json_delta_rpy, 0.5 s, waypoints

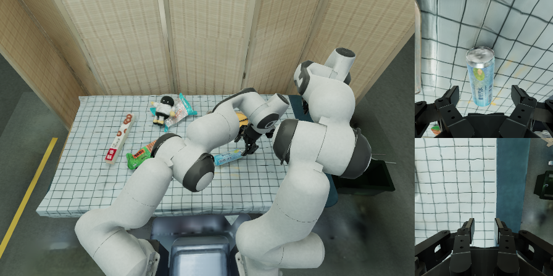R 587 -527 240, 0 0 -100, 3 -100 0, 30. L 472 -203 99, -18 44 -88, -94 -33 3, 75. Camera -110 -26 1099, 54 -1 -84, -1 -100 1

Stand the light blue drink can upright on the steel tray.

{"right": {"position": {"x": -0.1, "y": 0.1, "z": 0.1}, "grip": 0.36}, "left": {"position": {"x": -2.7, "y": 26.5, "z": -72.7}, "rotation": {"roll": 0.2, "pitch": -1.9, "yaw": 1.4}}}
